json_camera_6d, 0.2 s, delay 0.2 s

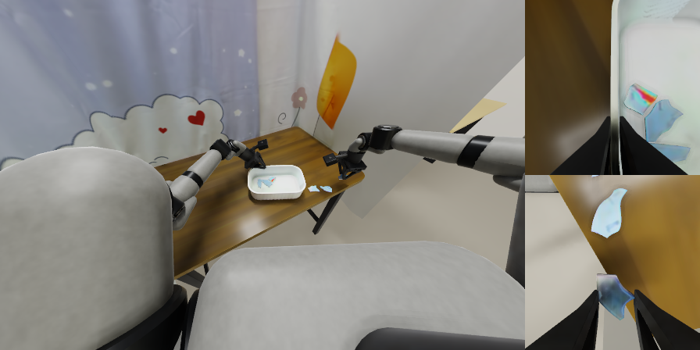R 351 0 635, 2 70 72, -4 -72 70, 29. L 5 -41 709, 72 46 53, 4 72 -69, 7. Base. Camera 549, -1 -69 -72
{"right": {"position": [0.351, 0.000, 0.635], "rotation": [-0.999, 0.044, -0.011, -0.039, -0.716, 0.697], "gripper": 0.029}, "left": {"position": [0.005, -0.041, 0.709], "rotation": [0.698, -0.517, -0.496, 0.044, 0.722, -0.691], "gripper": 0.007}, "base": [0.000, 0.000, 0.000]}

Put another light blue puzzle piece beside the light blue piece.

{"right": {"position": [0.362, 0.032, 0.662], "rotation": [-0.999, 0.037, -0.011, -0.034, -0.705, 0.708], "gripper": 0.024}, "left": {"position": [0.005, -0.041, 0.709], "rotation": [0.698, -0.517, -0.496, 0.042, 0.721, -0.692], "gripper": 0.003}, "base": [0.000, 0.000, -0.001]}
